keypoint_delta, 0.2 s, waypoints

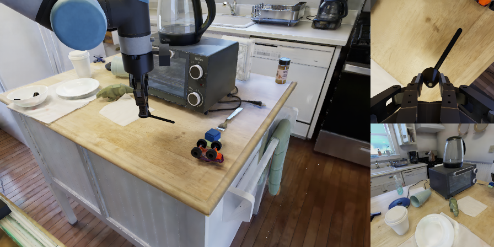R -122 312 565, -2 100 2, 7 3 -100, 27. Camera 419, -1 55 84, 100 2 0

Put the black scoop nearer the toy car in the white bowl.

R475502544487500476497500533
